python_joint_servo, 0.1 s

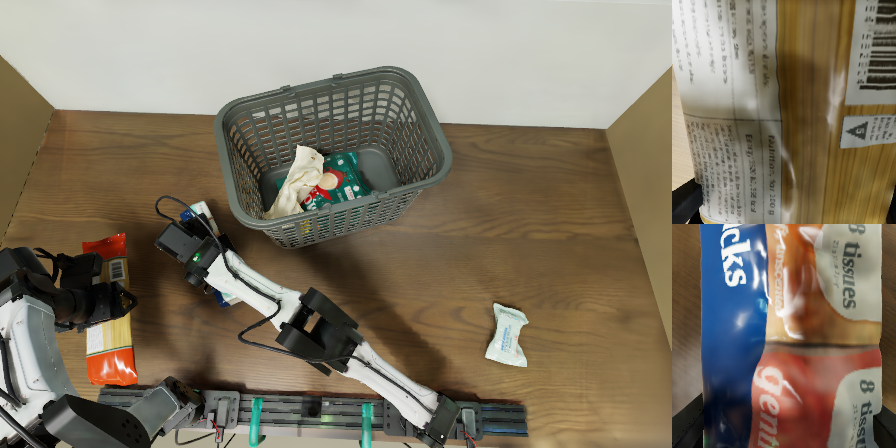R joints 61 150 132 -49 12 26, 329 251 39, 38 23 -89, 53 -85 0, 62. L joints 44 77 59 -65 5 29, 183 406 139, 15 4 -99, 28 -96 1, 77. Camera 70 -45 893, 38 1 -93, 4 -100 0
right.servo_j([1.057, 2.611, 2.303, -0.850, 0.206, 0.451])
right.gripper.move(0.062)
left.servo_j([0.776, 1.336, 1.027, -1.132, 0.090, 0.501])
left.gripper.move(0.077)

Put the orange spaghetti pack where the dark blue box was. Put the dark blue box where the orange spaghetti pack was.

right.servo_j([1.050, 2.637, 2.336, -0.829, 0.225, 0.445])
right.gripper.move(0.055)
left.gripper.move(0.070)
